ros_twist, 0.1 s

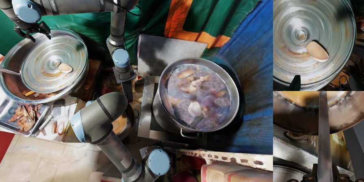R -131 142 593, 57 8 -82, -17 98 -2, 24. L -401 466 1158, 1 5 -100, 99 -11 1, 80. Camera -84 -218 1749, 12 34 -93, 94 -33 0

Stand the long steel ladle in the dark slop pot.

right_twist: {linear: {x: 0.096, y: -0.037, z: -0.178}, angular: {x: -0.02, y: 0.10, z: 0.04}}
right_gripper: {position: 0.000}
left_twist: {linear: {x: 0.000, y: 0.000, z: 0.000}, angular: {x: 0.00, y: 0.00, z: 0.00}}
left_gripper: {position: 0.080}
